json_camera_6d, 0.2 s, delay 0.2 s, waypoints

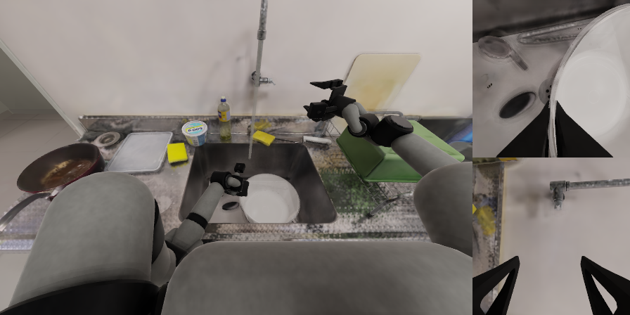R 256 -213 551, -53 -54 65, 0 -77 -64, 77. L 29 158 769, 32 33 89, 93 7 -36, 5. Base. Camera 533, 0 -70 -72
{"right": {"position": [0.256, -0.213, 0.551], "rotation": [-0.845, 0.343, -0.411, -0.001, -0.768, -0.640], "gripper": 0.077}, "left": {"position": [0.029, 0.158, 0.769], "rotation": [0.181, -0.942, 0.283, 0.929, 0.069, -0.364], "gripper": 0.005}, "base": [0.000, 0.000, 0.000]}

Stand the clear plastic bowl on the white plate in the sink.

{"right": {"position": [0.257, -0.213, 0.552], "rotation": [-0.846, 0.345, -0.406, -0.006, -0.769, -0.640], "gripper": 0.076}, "left": {"position": [0.035, 0.169, 0.780], "rotation": [0.167, -0.944, 0.285, 0.928, 0.054, -0.368], "gripper": 0.000}, "base": [0.000, 0.000, 0.000]}
